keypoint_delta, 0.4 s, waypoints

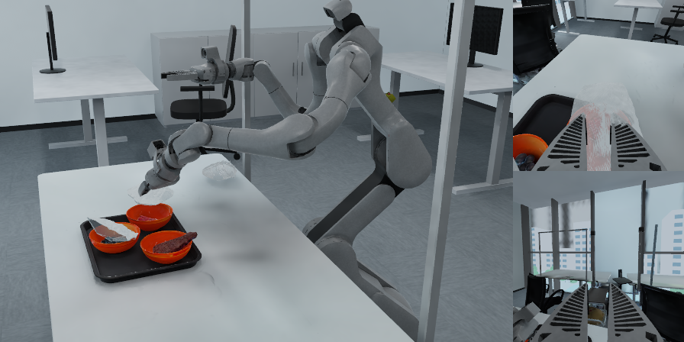R -310 402 2059, -79 -3 -61, -61 0 79, 35. L -353 733 1799, -45 67 60, 80 -1 60, 42. Base. Camera 864, 0 34 94, 100 0 0

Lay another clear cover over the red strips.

R500500500503500497497500504 L500521498520501515481500487 B500500500
